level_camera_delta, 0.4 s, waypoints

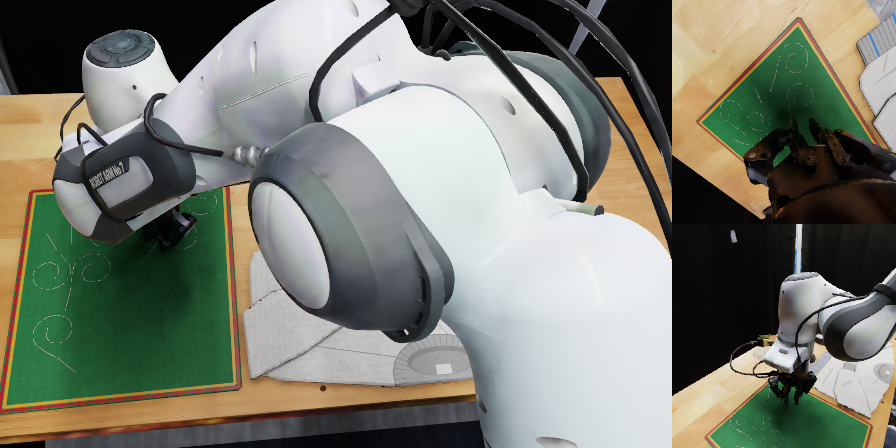R -191 805 535, -3 100 1, 85 3 -53, 23. Camera 856, 6 81 58, 100 -8 0

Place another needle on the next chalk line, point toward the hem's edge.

R479530504500486496499
